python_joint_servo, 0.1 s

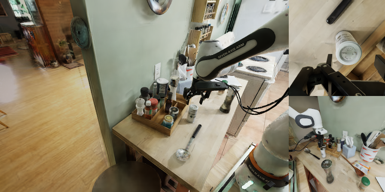R joints -5 -21 -2 -155 1 135 24, 385 -44 136, 0 1 -100, 53 85 1, 74. Camera 37 566 629, 66 -49 -57, -59 -81 0
arm.servo_j([-0.081, -0.367, -0.043, -2.705, 0.018, 2.362, 0.411])
arm.gripper.move(0.074)

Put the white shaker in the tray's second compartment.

arm.servo_j([-0.089, -0.386, -0.040, -2.719, -0.004, 2.365, 0.378])
